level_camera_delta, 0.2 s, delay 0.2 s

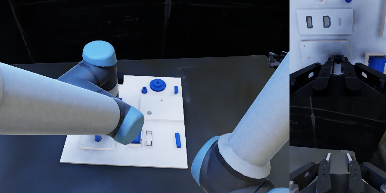R 461 545 670, -4 45 89, 99 -10 10, 30. L -98 673 472, 0 100 0, 100 0 -4, 12. Camera 717, 2 75 66, 100 -2 0

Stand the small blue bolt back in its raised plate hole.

R500500500500500500501 L501486501500500500489
